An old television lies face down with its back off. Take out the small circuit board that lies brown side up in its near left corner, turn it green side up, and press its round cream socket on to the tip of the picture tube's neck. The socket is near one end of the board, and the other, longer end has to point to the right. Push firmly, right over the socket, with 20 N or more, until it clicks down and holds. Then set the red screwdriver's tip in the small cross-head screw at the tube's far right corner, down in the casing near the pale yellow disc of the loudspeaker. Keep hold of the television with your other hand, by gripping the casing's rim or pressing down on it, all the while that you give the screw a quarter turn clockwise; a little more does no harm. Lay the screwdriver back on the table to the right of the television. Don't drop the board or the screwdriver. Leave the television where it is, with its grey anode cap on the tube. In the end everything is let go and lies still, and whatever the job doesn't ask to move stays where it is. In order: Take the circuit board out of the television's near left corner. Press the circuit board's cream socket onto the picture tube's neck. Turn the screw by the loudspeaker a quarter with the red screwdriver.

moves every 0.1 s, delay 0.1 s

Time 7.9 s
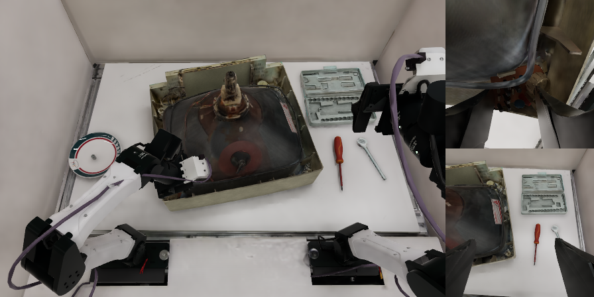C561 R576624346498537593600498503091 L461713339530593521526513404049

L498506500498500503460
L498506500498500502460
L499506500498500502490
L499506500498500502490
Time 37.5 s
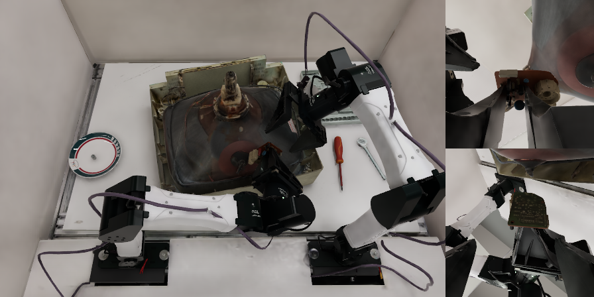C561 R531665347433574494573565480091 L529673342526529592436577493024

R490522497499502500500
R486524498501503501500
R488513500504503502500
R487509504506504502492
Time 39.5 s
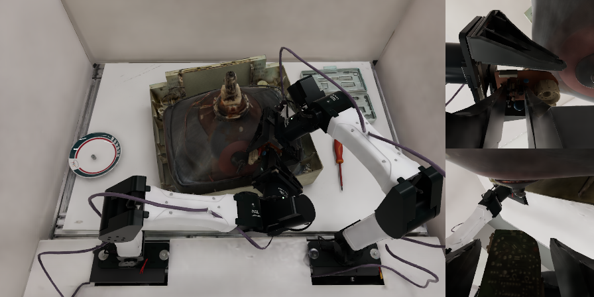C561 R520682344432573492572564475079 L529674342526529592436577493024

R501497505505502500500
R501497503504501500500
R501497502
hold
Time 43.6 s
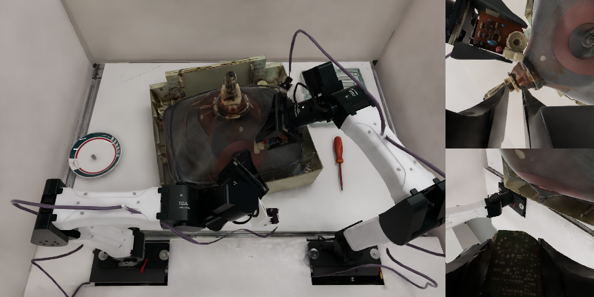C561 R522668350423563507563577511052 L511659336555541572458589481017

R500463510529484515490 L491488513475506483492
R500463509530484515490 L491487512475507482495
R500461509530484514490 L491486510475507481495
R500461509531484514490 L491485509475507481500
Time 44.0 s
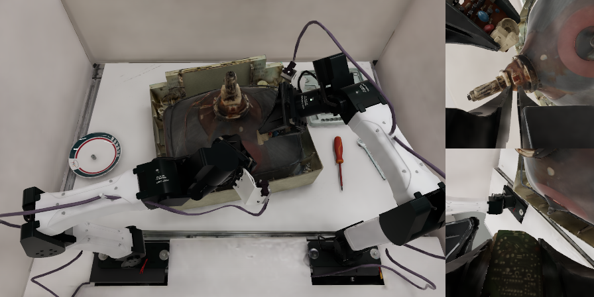C561 R523659353416552511553577535052 L506654344563546563473588462009

R501460508531484514490 L492483506476507480500
R501463508531484514490 L494482505476508479500
R501464508531484514490 L494483504476508479494
R500464508531484514490 L494482503475509479494
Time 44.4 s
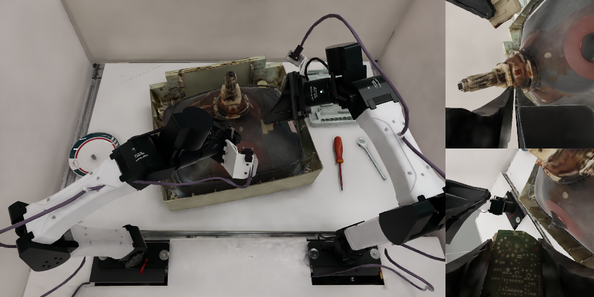C561 R524649356409540513540571558051 L501649351571546553489582444002

R500464509531485513490 L494480502475509479500
R500465509531485513490 L496481502475510479500
R500467511530485512490 L498485503475510479500
R500470513530485512490 L498488503474511480500
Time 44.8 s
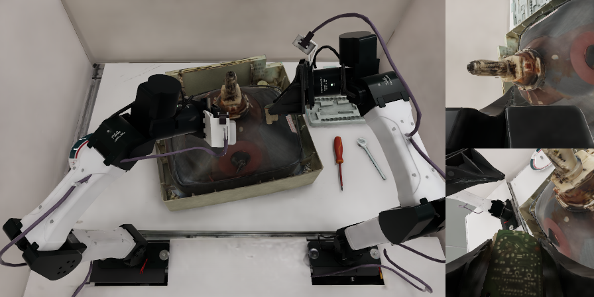C561 R524639358404527511525556579051 L495641356580540544505570428000

R498472516529485511490 L498486503474511479500
R497474517529485511490 L497483503475512479500
R495475519530484511490 L497482503475512479500
R495477522530485511490 L497483504475513479500
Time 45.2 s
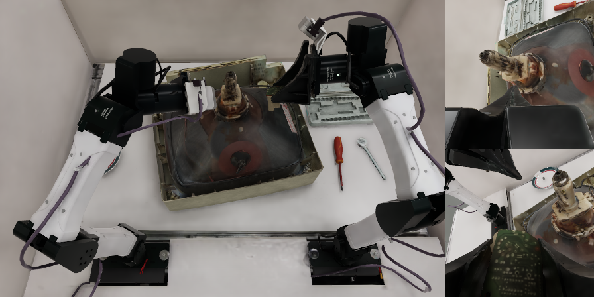C561 R523630363401515504509535593051 L490636363589531534515549414000

R493481525530485510490 L497483506474513479500
R492484527530485510490 L497485509474514479500
R490491529526487508490 L499487508476514482500
R491497528521490507490 L501488506480513484500
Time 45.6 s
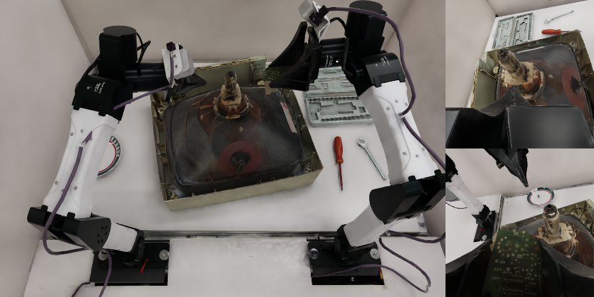C561 R521626370400507495496514599051 L487632370595522522517524405000

R492501525517492505490 L502488503485512487500
R493501522513494504490 L502489501488510489500
R495501516510496503490 L501489500492508491500
R496502514507497502490 L500492501494507493500
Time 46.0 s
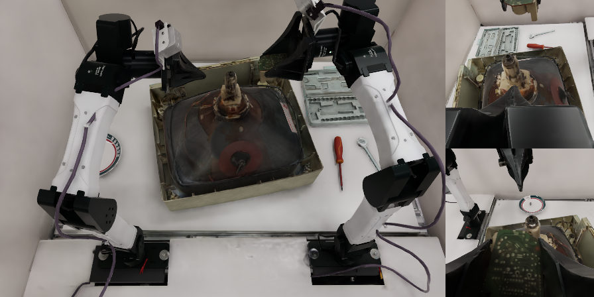C561 R519626376400505491492504600051 L487630372597516515514512402000

R496503512505498501490 L500493502495507494500
R496504513503498501490 L499494504496506495500
R495506514 L499496504495506495500
R495509513 L498497504495505495500
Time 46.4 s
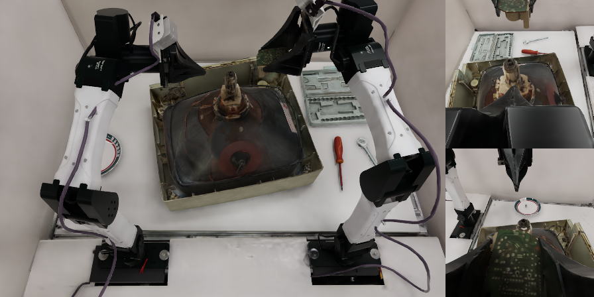C561 R519625378401504491491500600051 L487629373598513512511507401000

R495507512 L498497503496505495500
R496505509 L499496502498505496500
R497504506 L500497501499504497500
R497504504 L500498500499504498500
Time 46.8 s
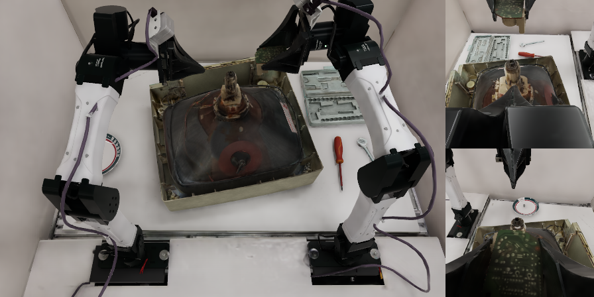C561 R518626380401504491491499600051 L486628374599511510510504401000

R497504504 L500499499499503498500
R497504504 L500500499500503498500
R497504504 L499502499499503498500
R497504503 L499502499499503499500
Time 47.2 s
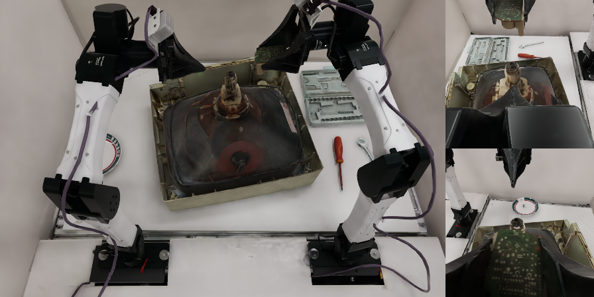C561 R518627381401504490490499600051 L487627374599510509509504400000

R498503502 L499504500
R498502500 L500505501
L500503500
hold
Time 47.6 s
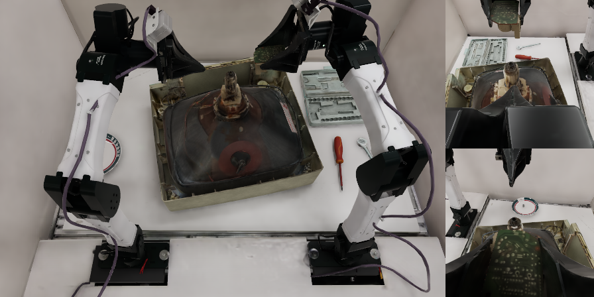C561 R517627382401504490489498599051 L486628374599509507507502400000

hold
hold
hold
L500498500
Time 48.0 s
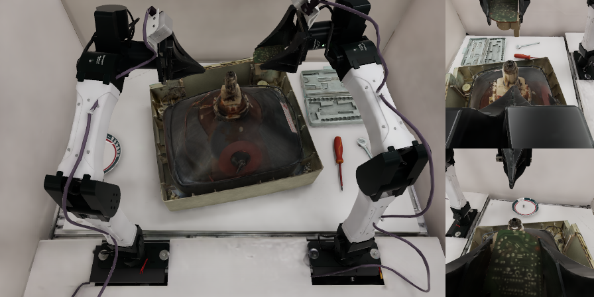C561 R517627381401504489489498599051 L486629374599510507506502400000

L500498500
L500498501
hold
hold
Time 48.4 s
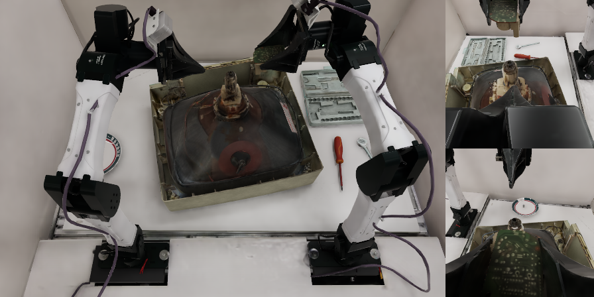C561 R517627381401504489489498599051 L486628374599510507506503400000

hold
hold
hold
hold
hold
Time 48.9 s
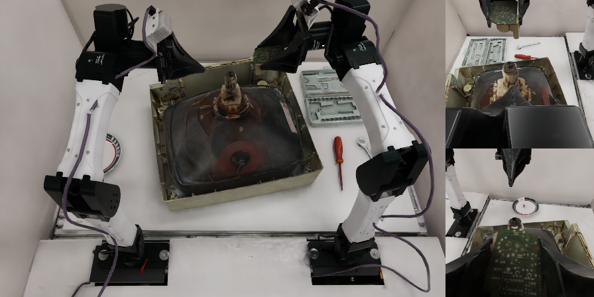C561 R517628381401504489489499599051 L486628374599510507506503400000

hold
R494500498
R488501497500499500490
R477502494500497500490
R468502494501496501490
R465503496501497501490
R467504500502498501490
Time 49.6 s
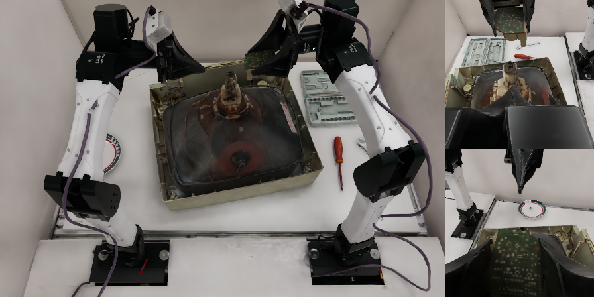C561 R509628377402503482482500598051 L486628374599510507506503400000

R476504504
R482502506502502501490
R486500506503503501490
R489501505503503501490
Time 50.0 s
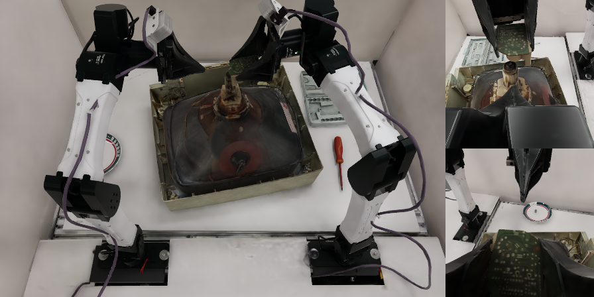C561 R502631376402504480480501598051 L486628374599510507506503400000

R491504505503503501490
R495507507503503501490
R497509508502503501490
R499506508503504501490
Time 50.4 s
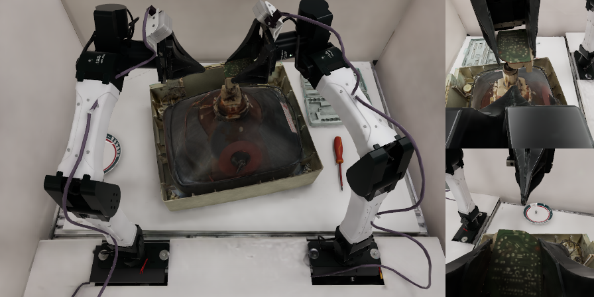C561 R500633375403503478478501597051 L486628374599510507506503400000

R501506511503505501490
R502504510504505501490
R503500510505505502490
R503498510506506502490
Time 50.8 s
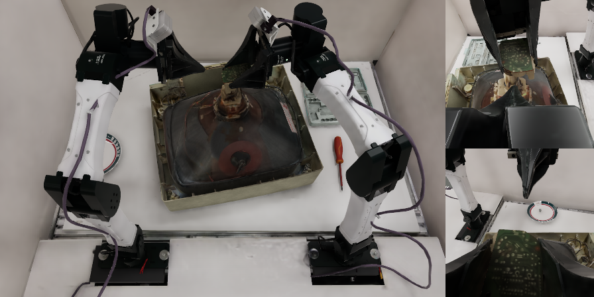C561 R499637375403504477477504597051 L486628374599510507507503400000

R503496510506506502490
R503493509507506502490
R503493509506506502490
R503493509506506502490
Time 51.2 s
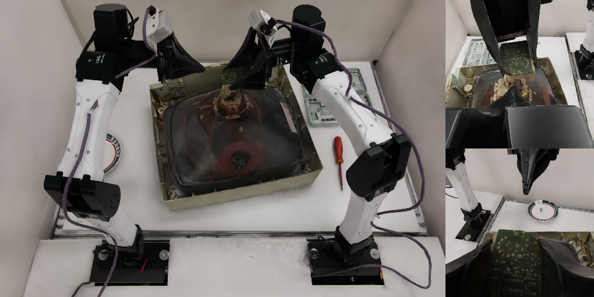C561 R499637375403504476476504597051 L486628374599510507507503400000

R503493509506506502490
R503493510506506502490
R503493509506506502490
R503494509505506502490
R503494509505506502490
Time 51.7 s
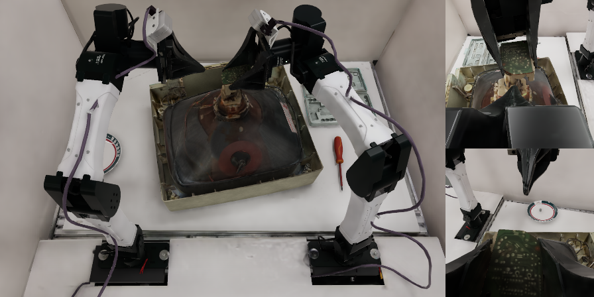C561 R499637375403503477477502597051 L486628374599510507507503400000

R502496509504505501490
R502499509502504501490
R501502509501504500490
R501502509500503500490
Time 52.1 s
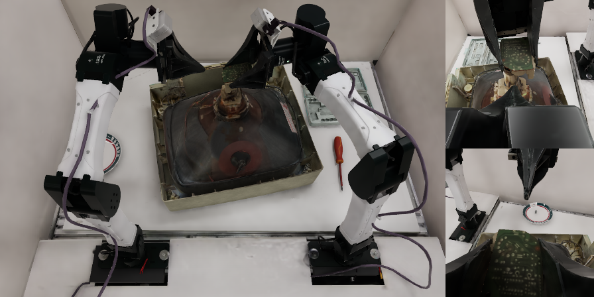C561 R499635375402503478478498598051 L486628374599510507507503400000

R501502509500503500490
R501502509500503500490
R501502509500503500490 L508501499500503498500
R501502509500503500490 L517501499500506497500
R501502509500503500490 L531503499499511495500
R501502509500503500490 L543500496500516493500
R501502509500503500490 L535499496500514494500
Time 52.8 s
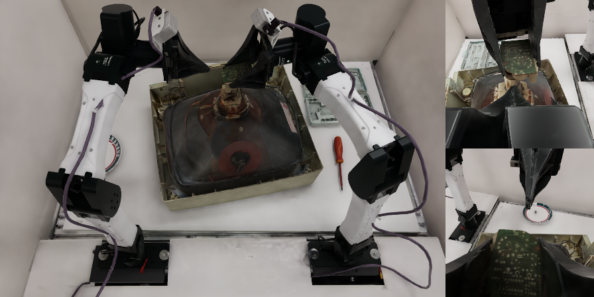C561 R499635375402503478478498598051 L493629375600507501501503400000

R501502509500503500490 L528501497500512495500
R501502509500503500490 L520500497500509496500
R501502509500503500490 L514501495501507497500
R501502509500503500490 L511505494500506498500
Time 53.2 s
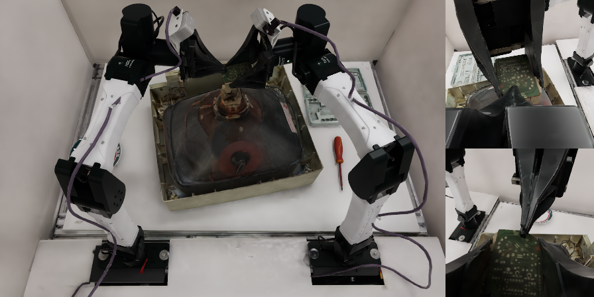C561 R499635375402503478478498598051 L500631376600502493493504400000

R500506506498502499490 L507509496497504499500
R499510503496501498490 L505514498493503501500
R499516505493501497490 L505519500489502502500
R498520507492501496490 L505523501487501503500
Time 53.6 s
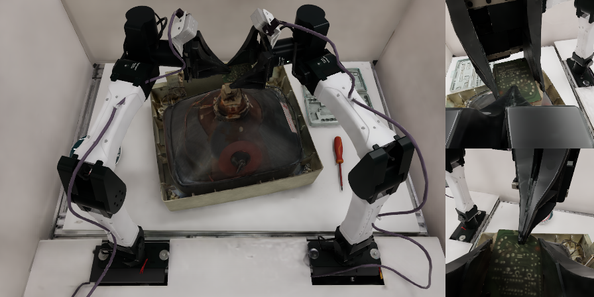C561 R499636375402503478478500598051 L501631376600501491491505401000

R498525508489502495490 L505528502484501504500
R498528510488502494490 L505531503483500505500
R497532511487502494490 L505535504482500505500
R497536512485503493490 L505539505480500506500
